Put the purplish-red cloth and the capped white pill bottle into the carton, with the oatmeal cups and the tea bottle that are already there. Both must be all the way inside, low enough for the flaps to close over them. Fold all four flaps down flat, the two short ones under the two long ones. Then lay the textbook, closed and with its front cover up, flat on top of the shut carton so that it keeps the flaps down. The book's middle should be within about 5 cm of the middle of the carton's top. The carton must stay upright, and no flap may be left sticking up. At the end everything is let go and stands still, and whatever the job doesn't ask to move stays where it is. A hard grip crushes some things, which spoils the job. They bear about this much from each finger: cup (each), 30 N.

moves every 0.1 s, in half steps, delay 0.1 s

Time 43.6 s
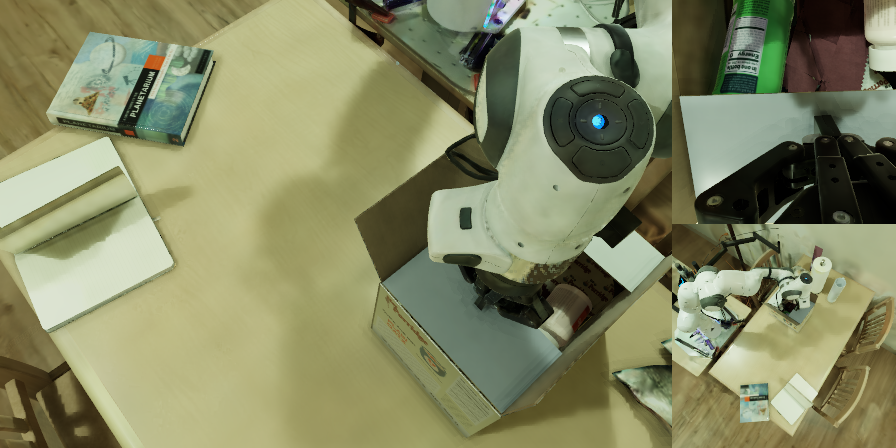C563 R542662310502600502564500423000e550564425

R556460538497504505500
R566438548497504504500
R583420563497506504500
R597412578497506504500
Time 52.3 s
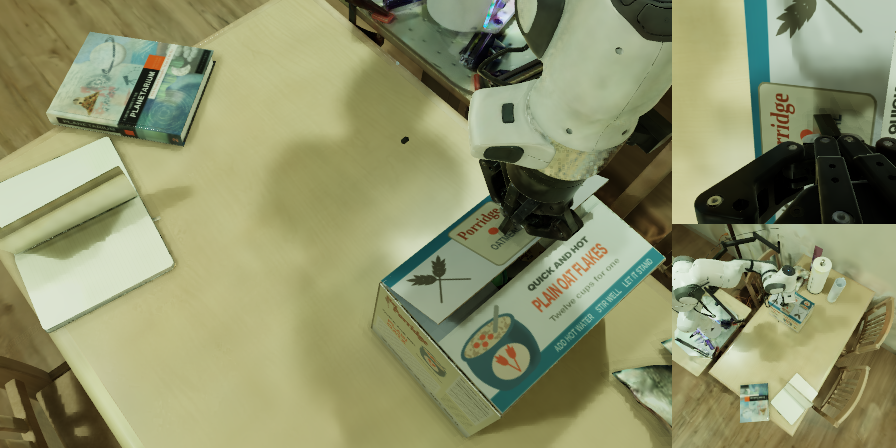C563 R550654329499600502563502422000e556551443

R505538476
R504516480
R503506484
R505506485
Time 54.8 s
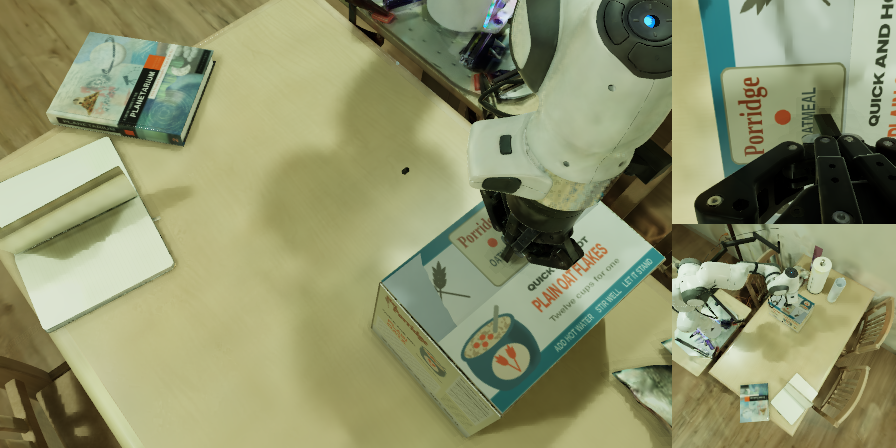C563 R550657323501600497561497421000e554553440

R406470632476514465500
R392480656471516464500
R389486668468516465500
R400490666464516464500
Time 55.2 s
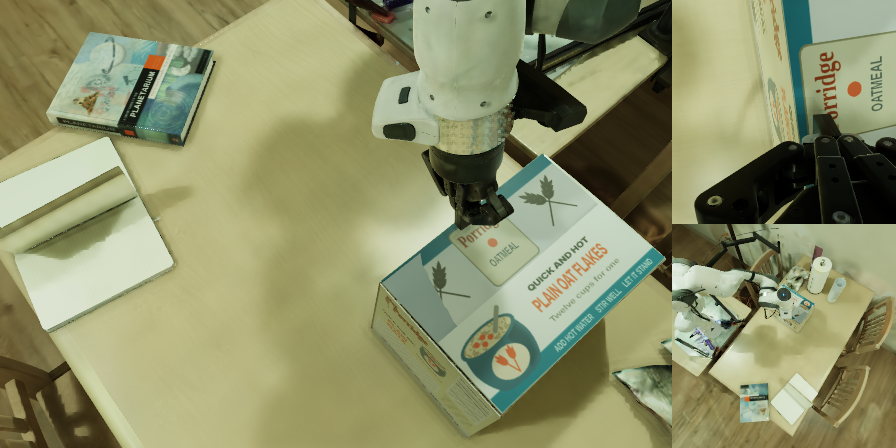C563 R535656336519597487551479417000e553548451

R411492660464516466500
R414494654460516466500
R414496648458516467500
R414496648454516464500
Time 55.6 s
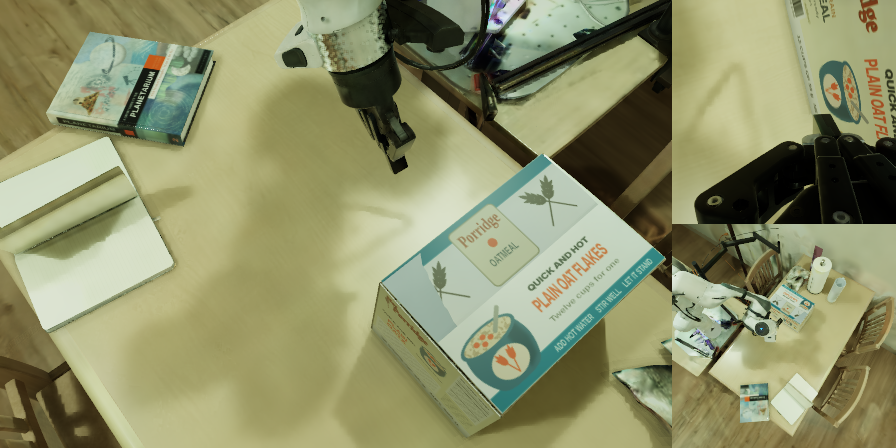C563 R517659357534589470536458417000e553544463

R414494648451516460500
R410494645445518459500
R407492639441520458500
R403498632439520459500
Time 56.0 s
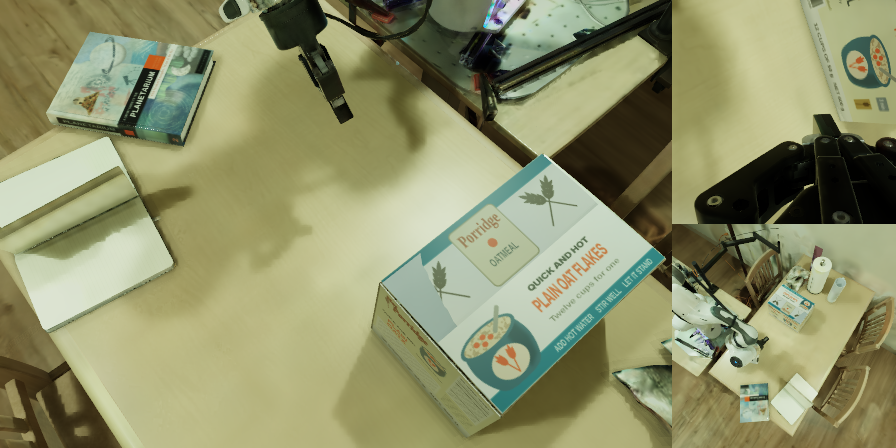C563 R501663380546573449516437424000e549544469

R398504623437520459500
R394508615436520461500
R385510608436520463500
R377514606436520465500
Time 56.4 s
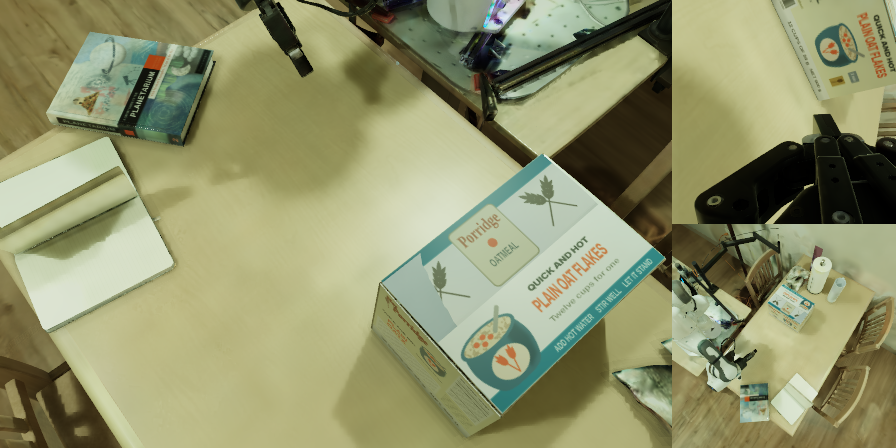C563 R487665403551545427491419443000e533549468

R373518607435518467500
R368522612433518468515
R363526618432518470515
R357530623433516477527
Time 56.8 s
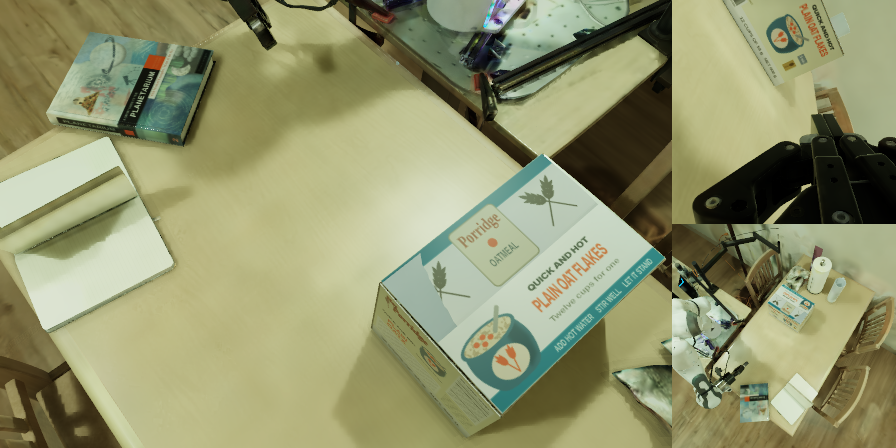C563 R471670422548513413467411469008e507565470

R355530624436516483517
R354530618442512495530
R355528614450512506523
R351528605464512519529
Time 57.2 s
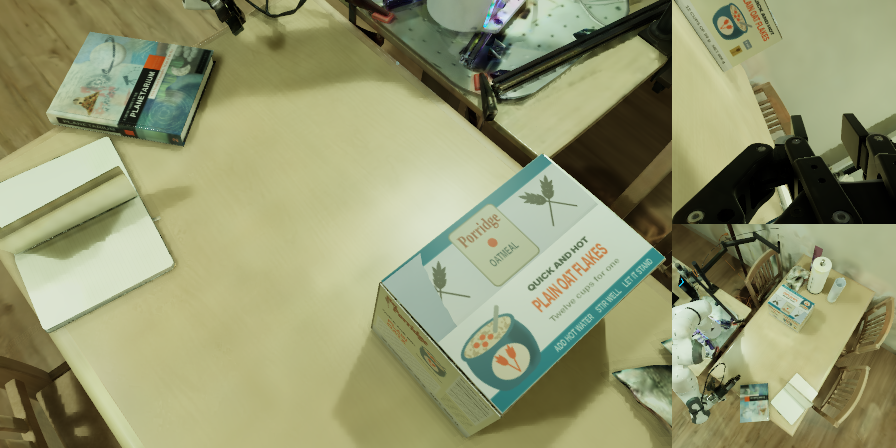C563 R453679441537484409454411496036e488592482

R346528600474512529520
R336532588488516540527
R327536580499522547517
R326548557510528551514
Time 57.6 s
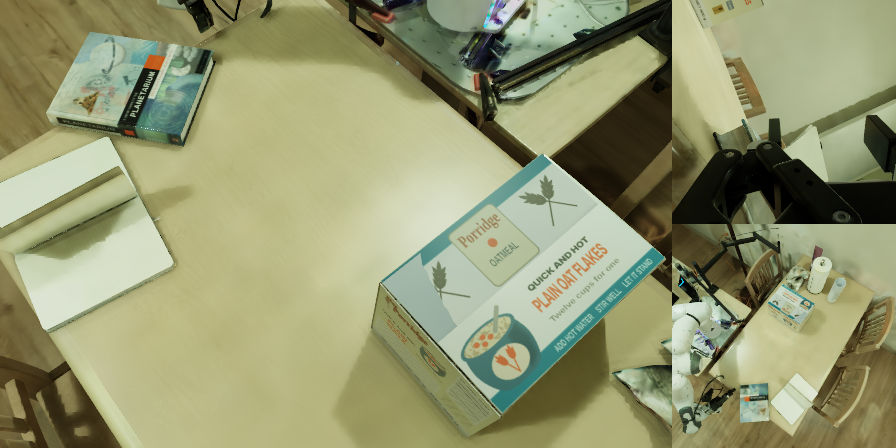C563 R433689455529480407466407509065e483614496

R325558539518534553507
R347556508519534547500
R371552485516530542500
R405532473509522535500
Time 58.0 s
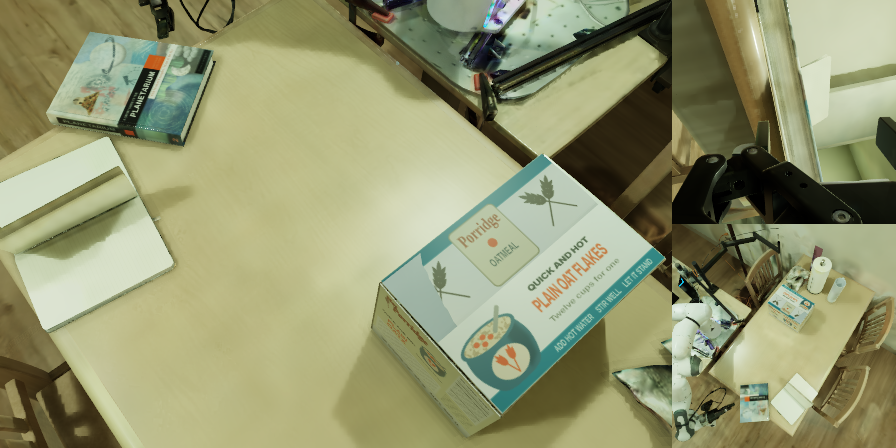C563 R411701462515495401486401503075e484627502

R431516470505514527500
R456496477502508521500
R466482485500504518500
R473472491499502516500
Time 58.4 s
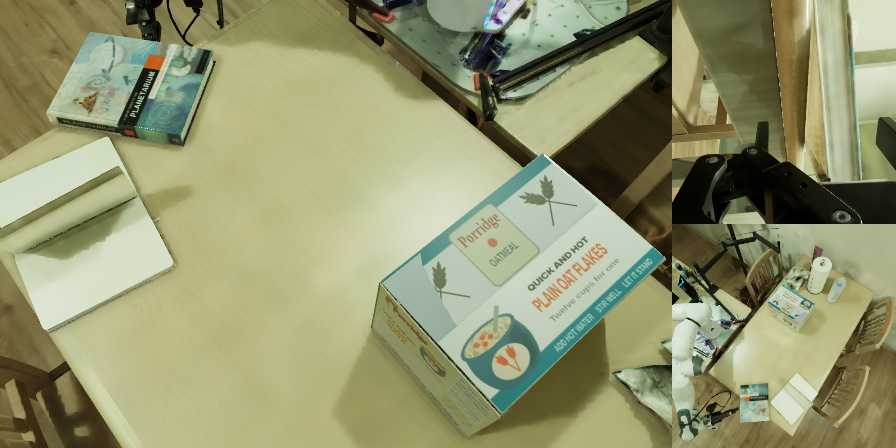C563 R404708459507500400493400500075e484631501

R474468495499500514500
R477468493500500512500
R479468494498500512500
R485474495498500510500
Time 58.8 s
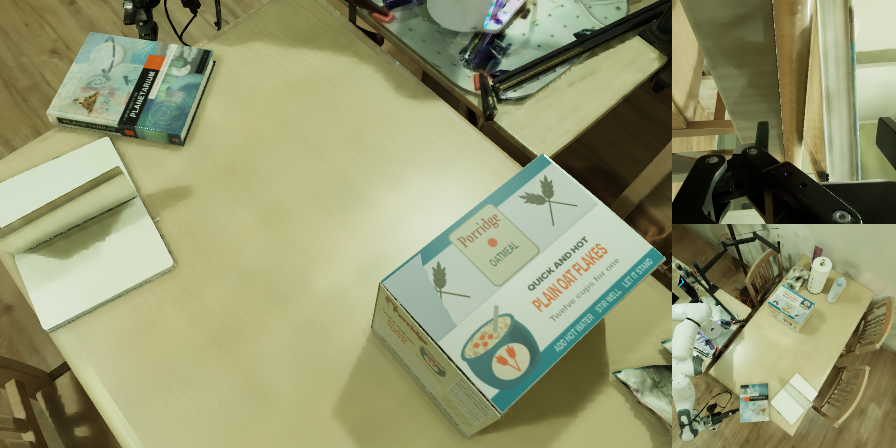C563 R402708459506500400496400500075e484631500

R493482496498500508500
R498488498
R504494501
R506494501
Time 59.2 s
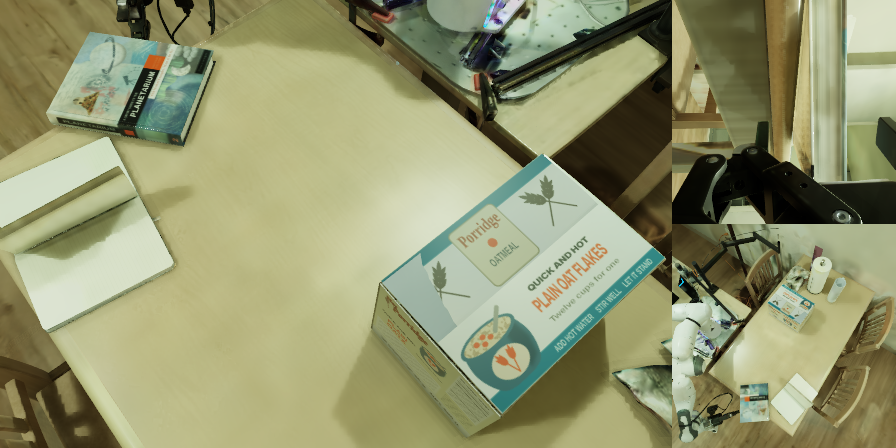C563 R400705458506500400500400500075e484631500

R505494503
R505494503
R504496501
R502498498
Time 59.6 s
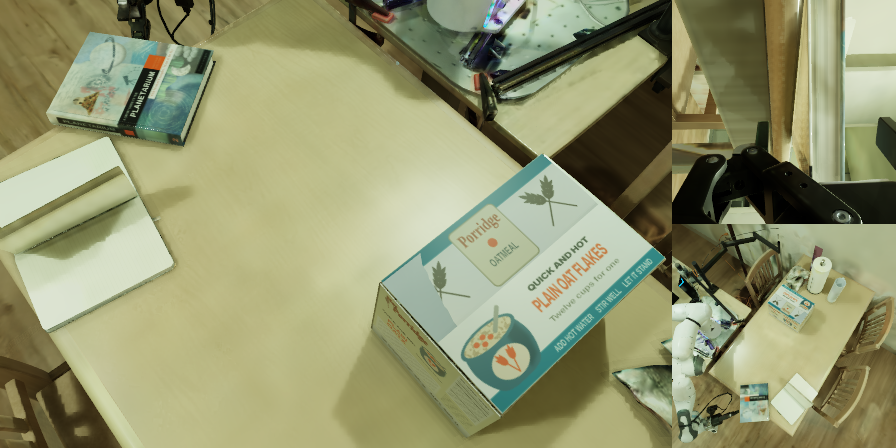C563 R400705458506500400501400500075e484631500

R502498498
hold
hold
hold
hold
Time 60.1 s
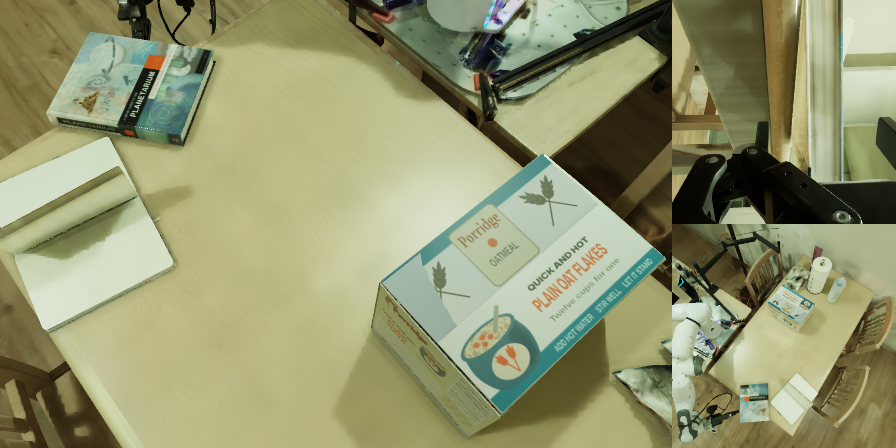C563 R401705458506500400500400500075e484631500

hold
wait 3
R499500485
R502498472
R502498449
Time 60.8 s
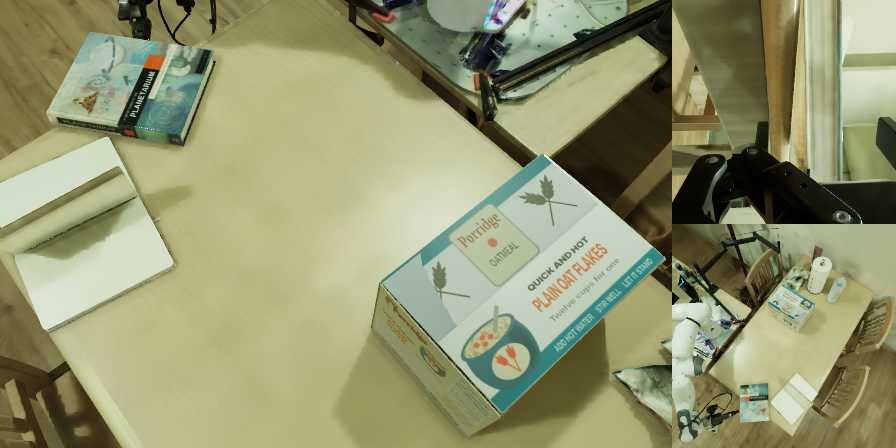C563 R401705458507499400500400501075e484630499

R501496433
R498498436
R498500447
R496502471504504499460
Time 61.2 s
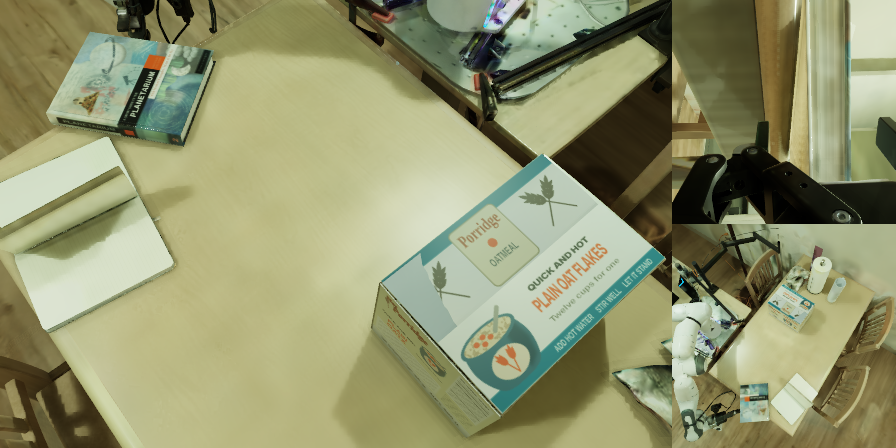C563 R402704449508499400500400501075e483627496

R494502489502504498460
R492502500502504498460
R491504504502504500460
R491504504502504500460
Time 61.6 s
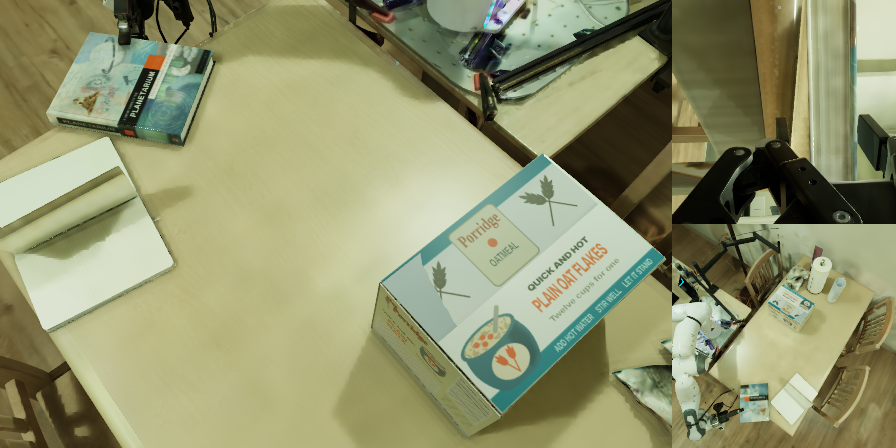C563 R402704446508499400500400501047e482625493

R491504504502504500460
R493504503502504500468
R493506503502502500470
R493506503502502500470
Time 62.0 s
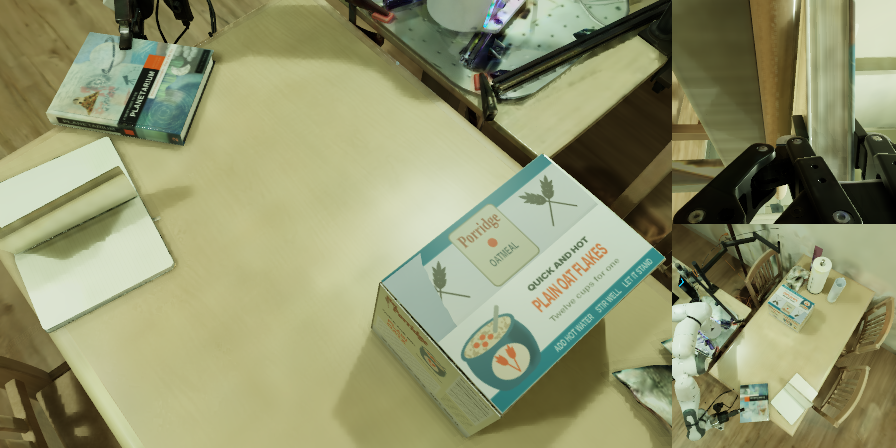C563 R402703446508499400500400501030e482624494

R493506503502502500470
R493506503
R495506503
R496506501
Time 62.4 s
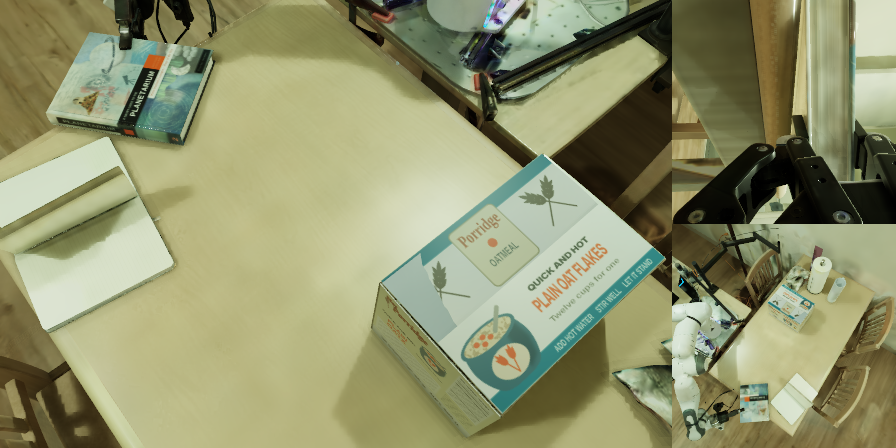C563 R402703446507499400500400501030e482624494

R496506501
R496500501500500500490
R496494501498500500490
R496478501492500498490
R496462501486500499490
R498444502478500498490
R500426502472498497490
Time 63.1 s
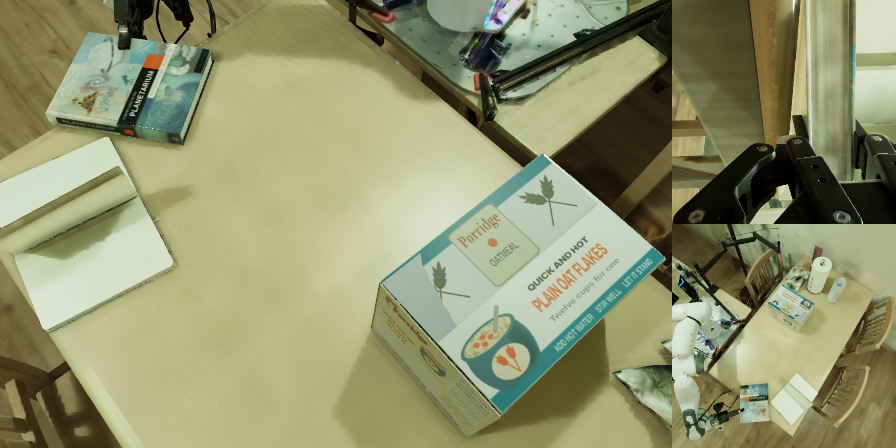C563 R401703446506498400500400502030e482624494

R502422500472496498490
R502416500472496498490
R504420501474494499490
R504422499474494499490
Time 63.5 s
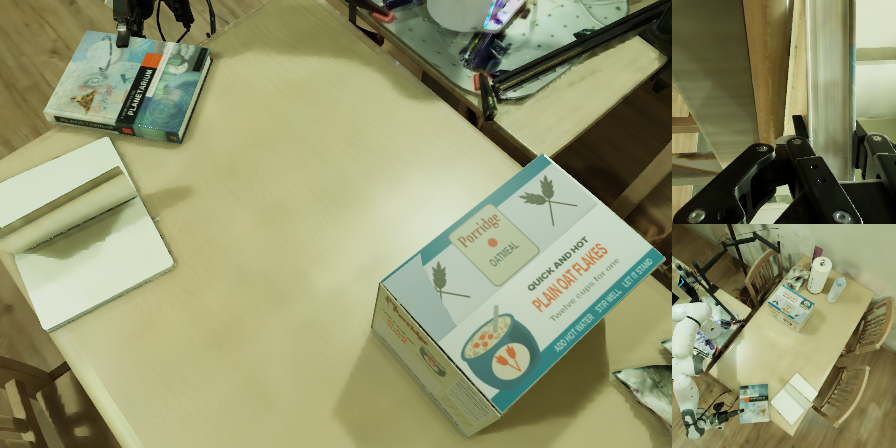C563 R401702447504496400500400504030e483624496

R506422499474494497490
R506424499476492497490
R506424499476492497490
R506424499476492497490
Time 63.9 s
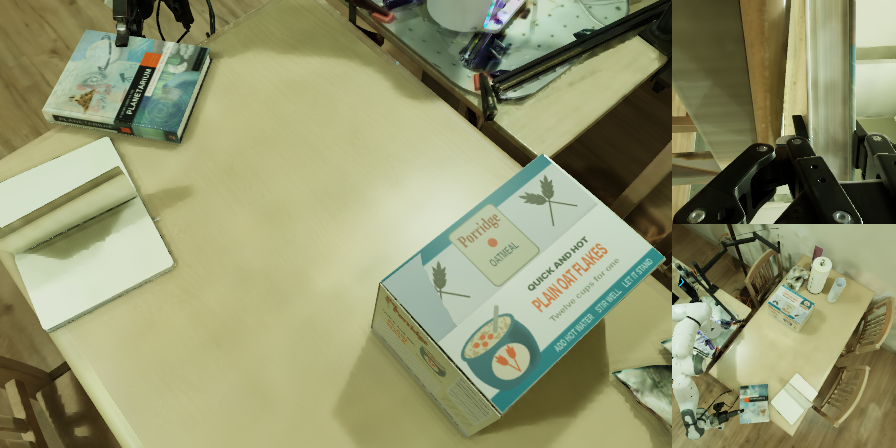C563 R400702447503495400500400505030e483624496

R506428501476492497490
R508438502480492498490
R510454500486492499490
R511472496492494498490
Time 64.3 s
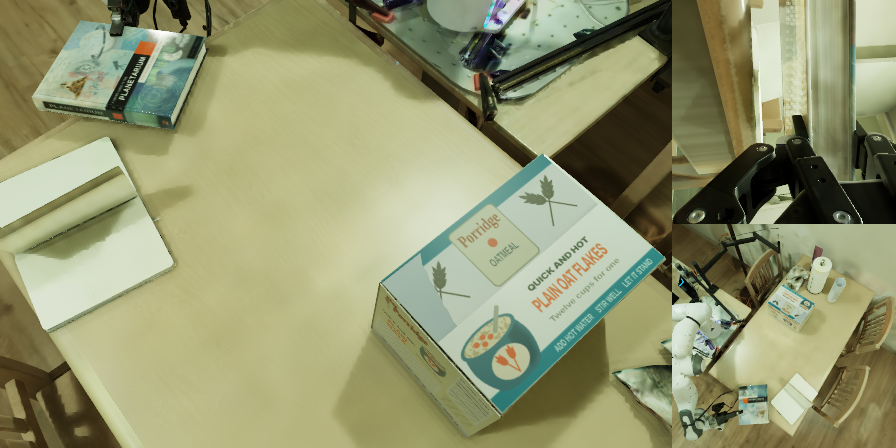C563 R400695447504487401499401513030e483624497

R509488494496496499490
R507498493
R505502495
R503504496
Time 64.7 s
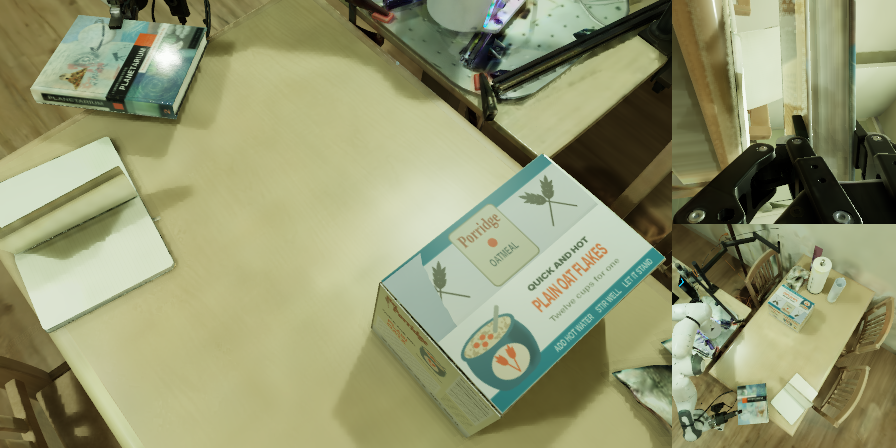C563 R401692447506484401499401516030e483624497

R503506496
R503506496
R503506496
R502504498
R502504500
hold
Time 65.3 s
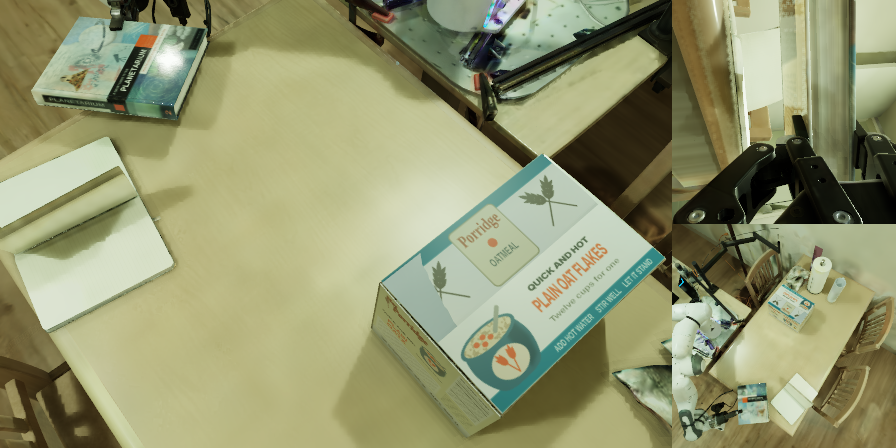C563 R401692446507484402498401516030e483624497

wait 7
R500496492500498502490
R503492484500494502490
R507482465498488502490
R512472449496480499490
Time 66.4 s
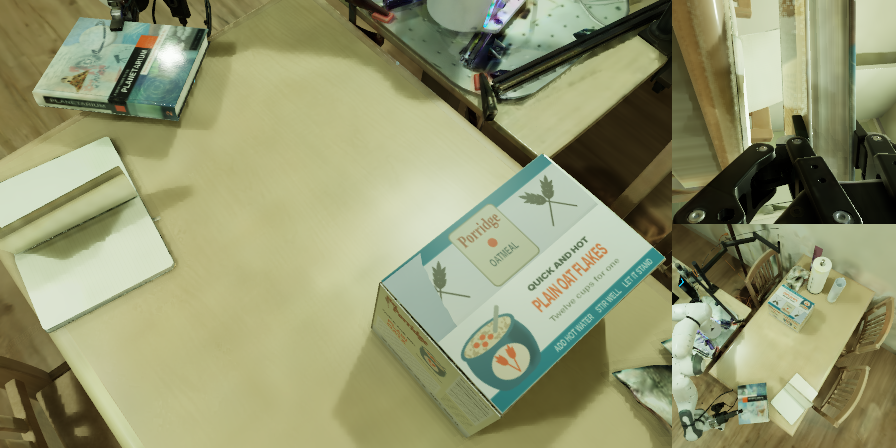C563 R402692446507484401498401516030e483624496

R519454424494468499490
R524438409494458499490
R537422395496450497490
R544416392498448498490
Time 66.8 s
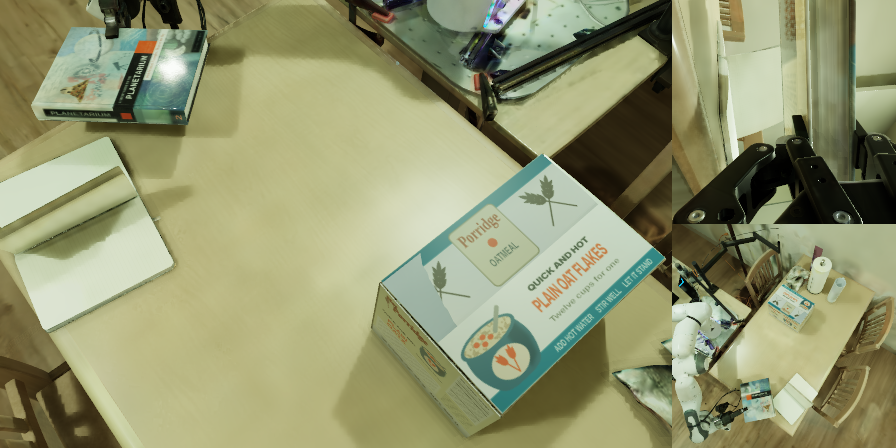C563 R404685434519482403497402517030e482624491

R559418398500452498490
R570420406504456499490
R581426418506464499490
R588428428507472497490
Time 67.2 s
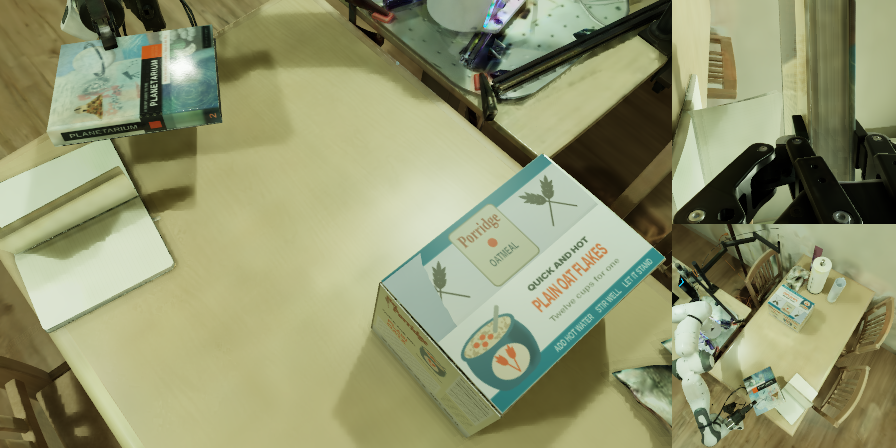C563 R412673417541482410495402517030e481621483

R601430432507480495490
R615432435505486497490
R629436434504490499490
R638442430504494501490
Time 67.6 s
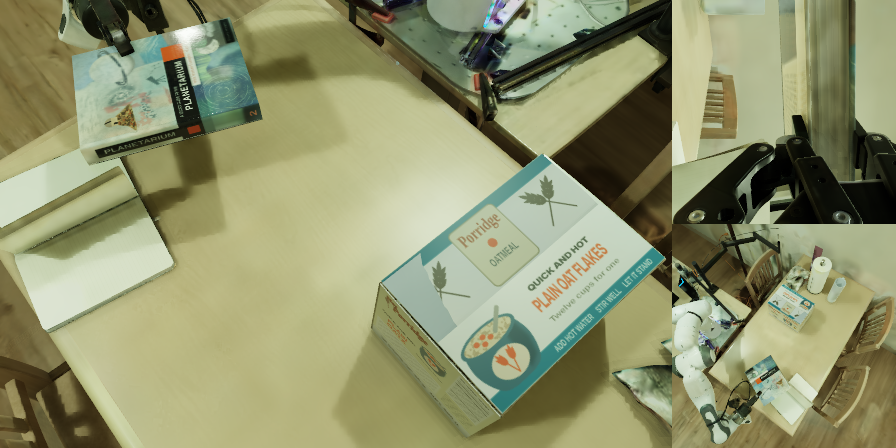C563 R424664405551484416492401514030e483606476

R645448427506498501490
R651452426506500501490
R657458429508500502490
R658460431507502504490
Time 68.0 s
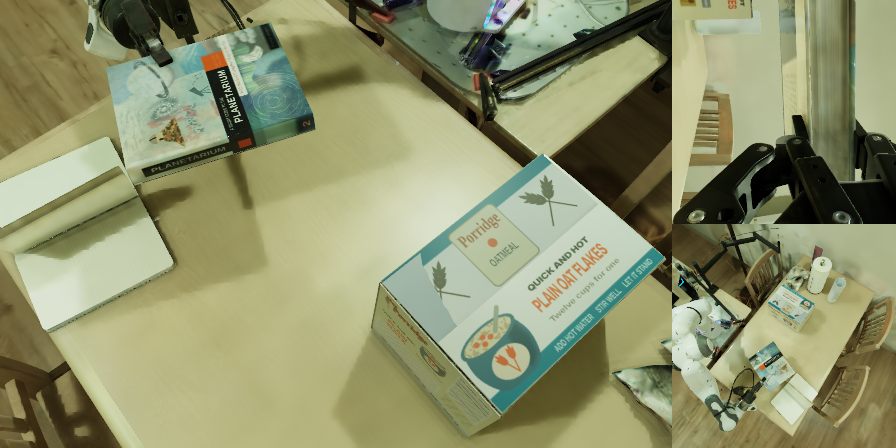C563 R443656393554485417492401513030e490588469

R656464433507502504490
R652464432505504505490
R647464429503506505490
R641466428503506505490
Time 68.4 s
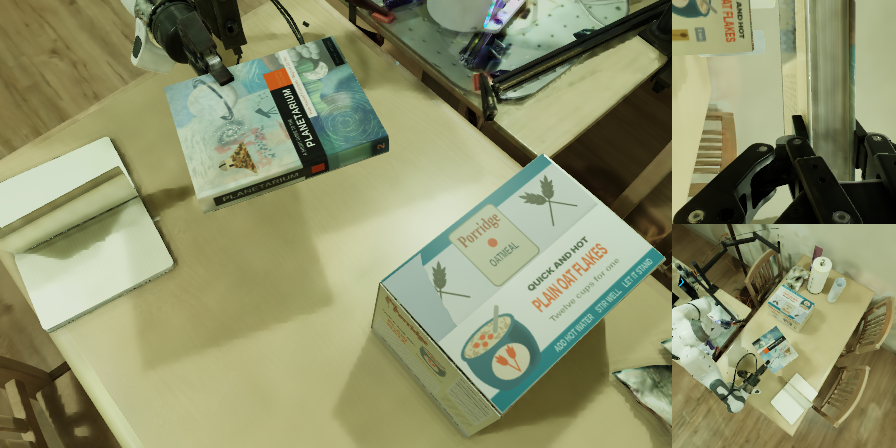C563 R466652381555487418492401510030e501572465

R637468425503506505490
R633470424503506505490
R630472422501504504490
R628474421501504504490
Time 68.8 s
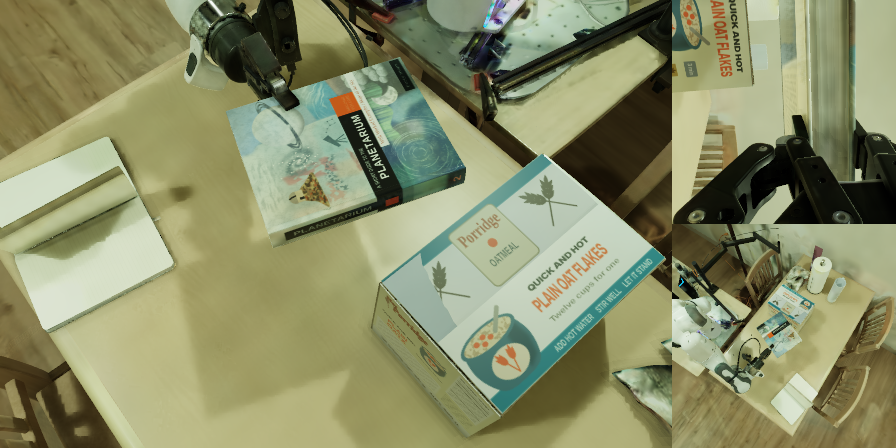C563 R488650368554489417492401508030e513562461

R624476419
R620476418499502506490
R609476422499500506490
R600476426498500508490
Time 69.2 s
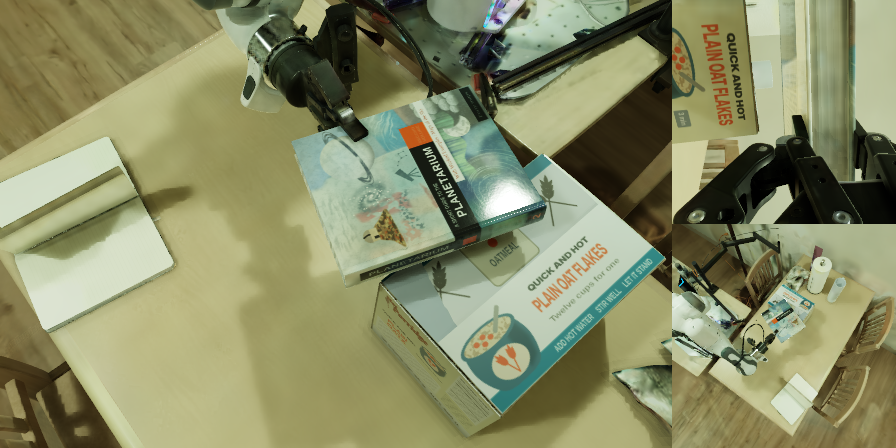C563 R510649355553490416492401507030e522556457

R580476436496500507490
R564476443496500507490
R546474452497500505490
R535474456495500505490
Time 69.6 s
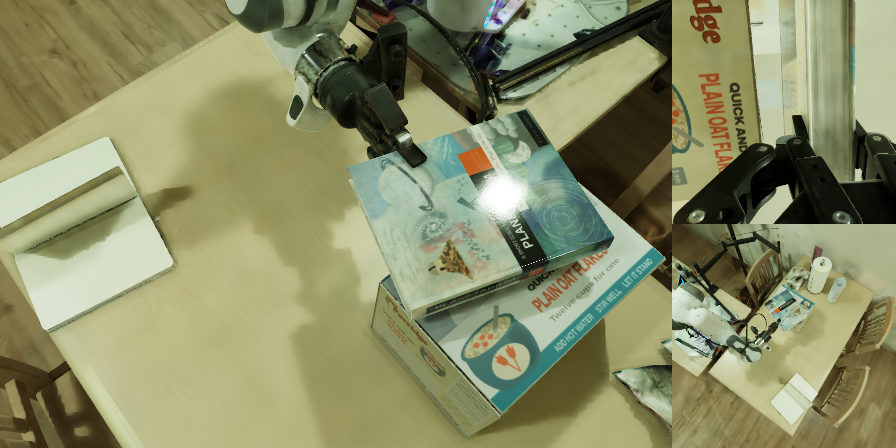C563 R526649347554492416493400505030e529554454

R531472457495500505490
R529472457495500505490
R526474460495500505490
R522476463495500505490
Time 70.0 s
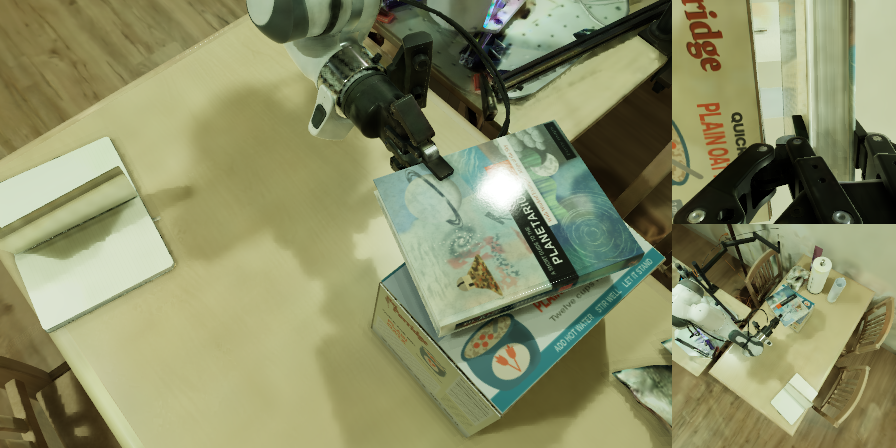C563 R533650343553493416493400504030e531553453

R508490471496500507490
R496502477496500507490
R488508479498500508490
R484512478496500507490
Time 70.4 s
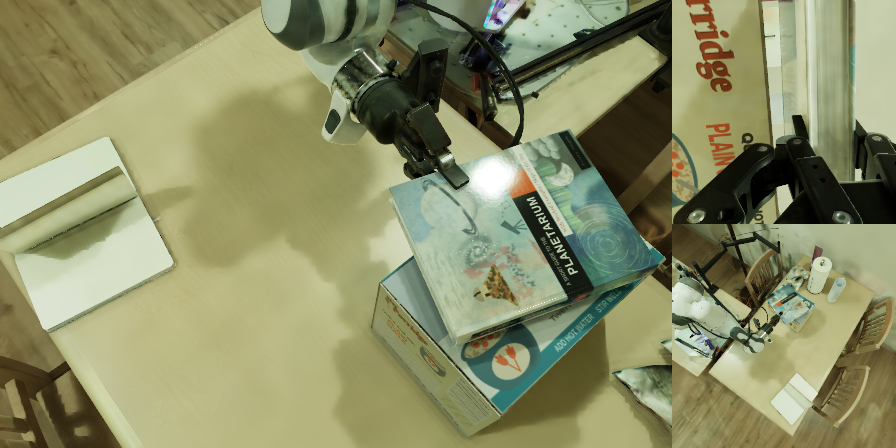C563 R537652341553495415495400502030e533553452

R482514476496498507490
R483514474495498505490
R483510472495498505490
R483512472
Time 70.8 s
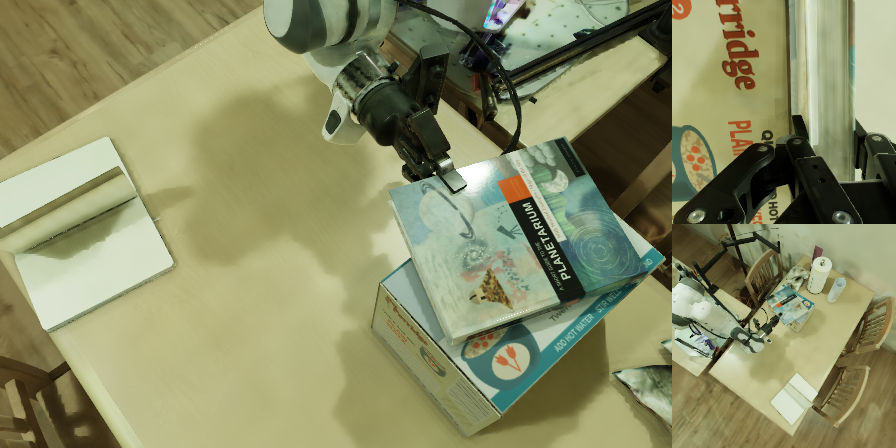C563 R537655342553498415497400501030e532553451

R483510472
R483508472
R483506472
R483506472
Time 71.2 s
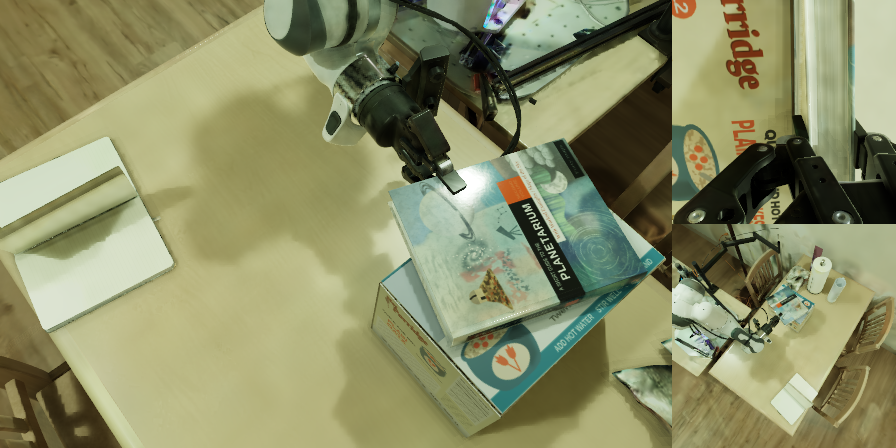C563 R537656342552498415497400501030e531554451

R483506474
R486504479
R488502487
R493500495
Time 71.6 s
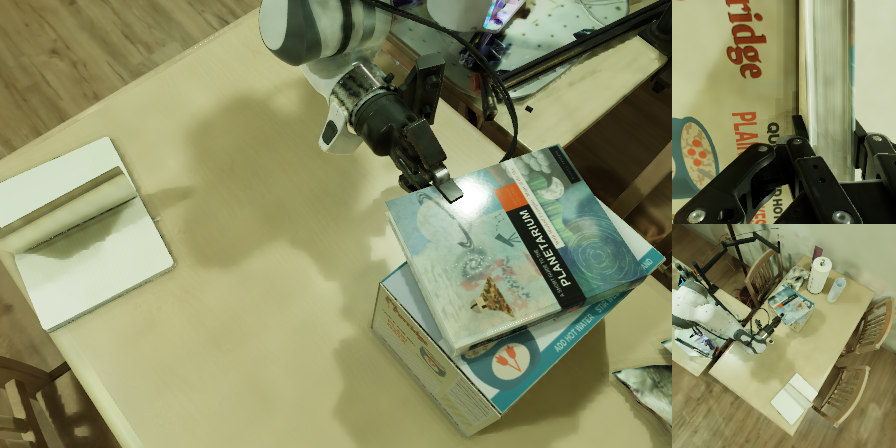C563 R536657339553496415497400502030e529556449

R494500501
R495500503
R497500505
R497500505
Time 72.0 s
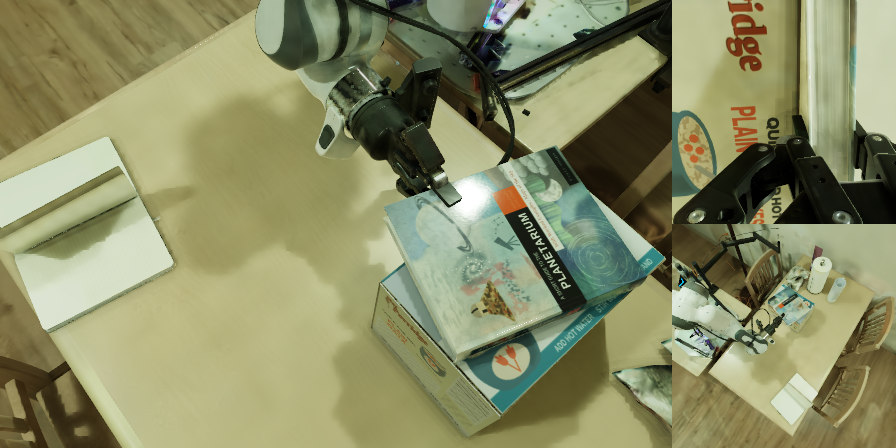C563 R535657338554496416498400503030e528556448

R497500505
R497500505
R499500506
R499500506
R499500506
R499500506
R499500506502500502533
R499500506502500502533
R501500504502500500533
R507506504502500498524
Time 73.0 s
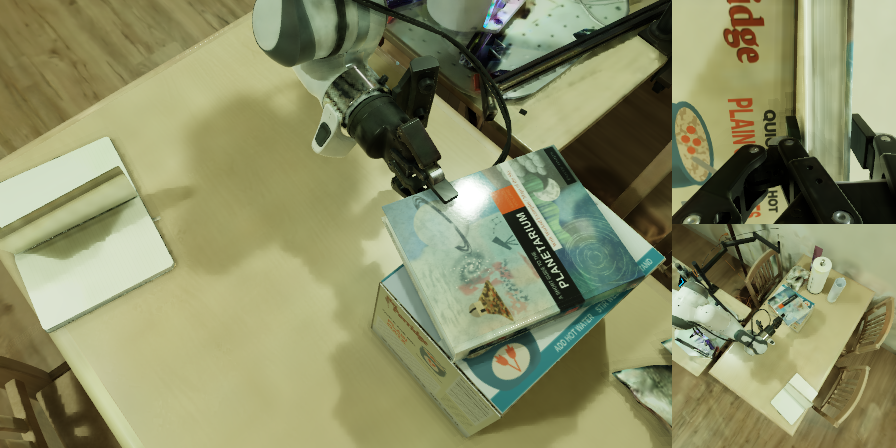C563 R534656338553497415499400503043e529556449

R513512505505498497514
R515516505505498497505
R512514502
R509510498
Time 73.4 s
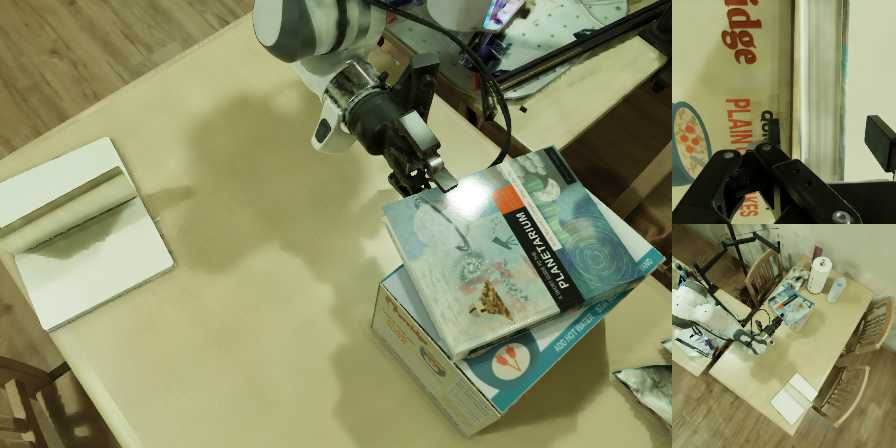C563 R534656339553497415499400503062e530555450

R505506495
R501504494
R499502496
R497502495
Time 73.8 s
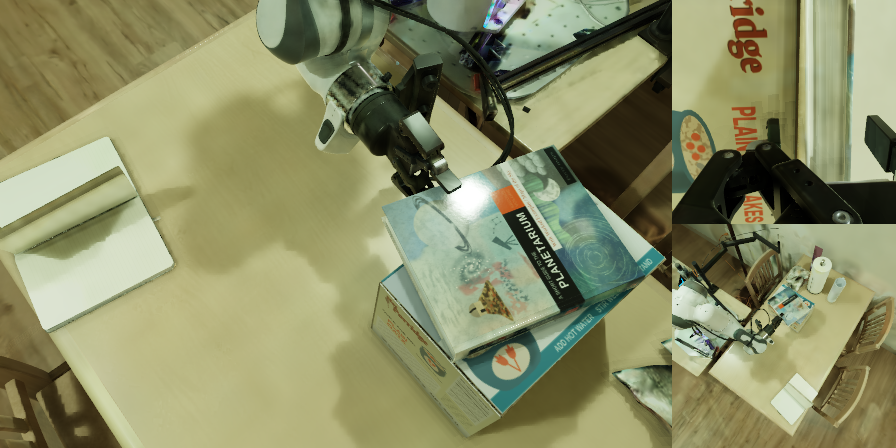C563 R535657339554498416499400502062e530555449

R497502495
R491502506
R483502515
R467500542
R450500566
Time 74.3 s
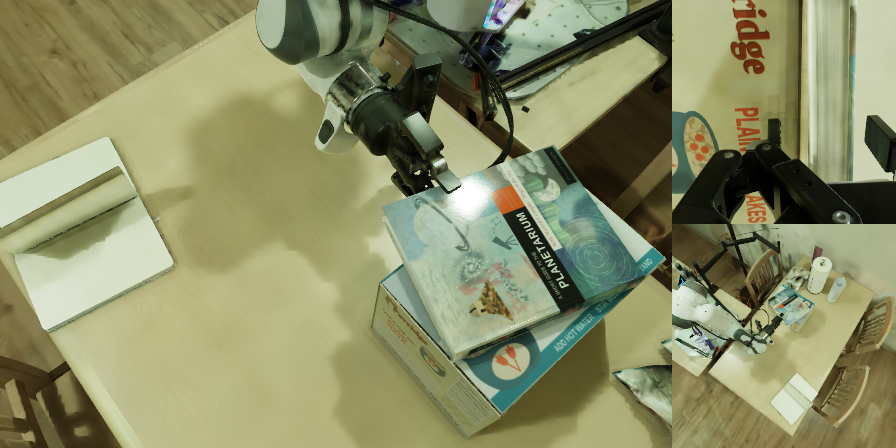C563 R535657340554499416499400501062e529555450

R444498579
R447492583
R464488568495502497500
R479484553
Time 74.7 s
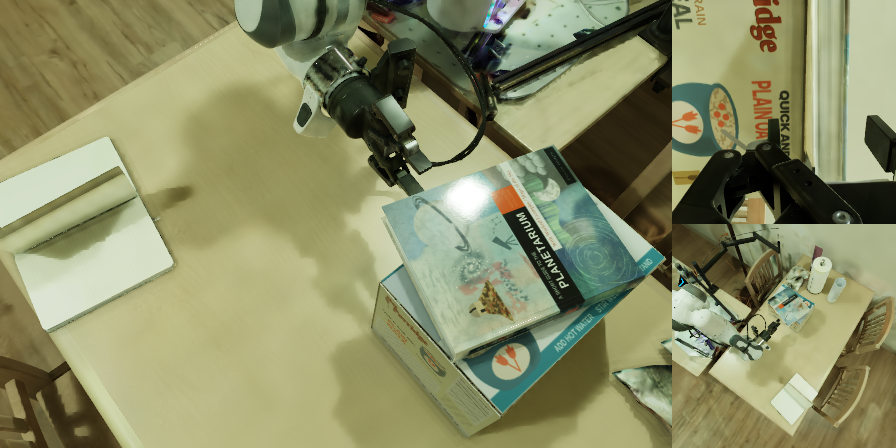C563 R527659349554500416500400500062e527555453

R493482533
R502480521
R505480515
R506480513
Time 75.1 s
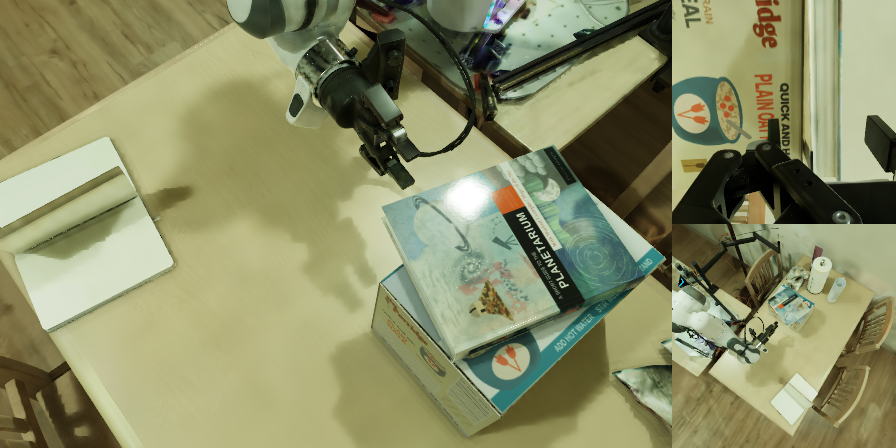C563 R524660353554499416499400500062e526555454

R506480513
R504480513
R504484513
R502488511
R501494506
